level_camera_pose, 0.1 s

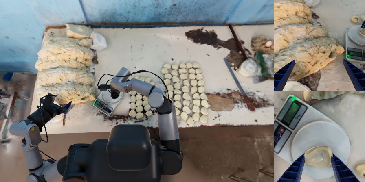R -156 1086 352, -29 96 0, -1 0 100, 53. L -456 958 269, 30 60 74, 92 1 -39, 102. Camera 1144, 1 95 33, 100 -2 0
R461771338471596500499500600053 L386739317530560574592501461102

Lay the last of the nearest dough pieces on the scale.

R461772338471596500499500600050
